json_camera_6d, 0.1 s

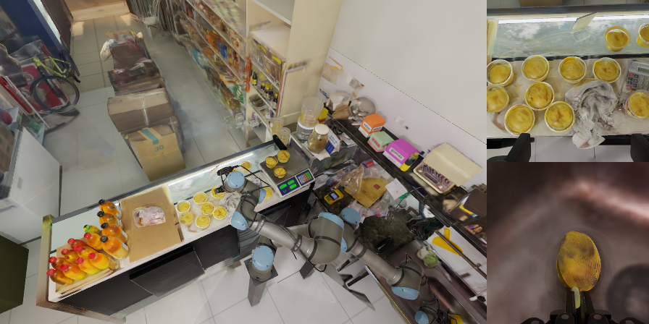R 1307 1044 1647, 35 -2 94, 87 38 -31, 9. L -97 151 1308, -20 23 95, 91 -31 27, 88. Camera 1529, 0 -64 -77
{"right": {"position": [1.307, 1.044, 1.647], "rotation": [0.351, -0.924, -0.153, 0.870, 0.382, -0.312], "gripper": 0.009}, "left": {"position": [-0.097, 0.151, 1.308], "rotation": [-0.360, -0.922, 0.141, 0.910, -0.314, 0.270], "gripper": 0.088}}

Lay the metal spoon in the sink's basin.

{"right": {"position": [1.307, 1.045, 1.648], "rotation": [0.350, -0.924, -0.154, 0.870, 0.381, -0.313], "gripper": 0.024}, "left": {"position": [-0.097, 0.151, 1.308], "rotation": [-0.360, -0.922, 0.141, 0.910, -0.314, 0.270], "gripper": 0.088}}
